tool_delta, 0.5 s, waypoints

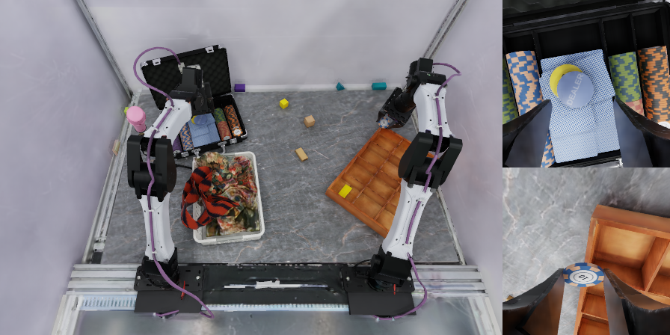R 444 853 658, 0 94 35, 80 21 -56, 38. L -205 841 716, -7 72 69, 99 -3 13, 61. Camera 960, -2 87 49, 100 2 0

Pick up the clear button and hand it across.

R483539504484489510489 L496492519504499502501
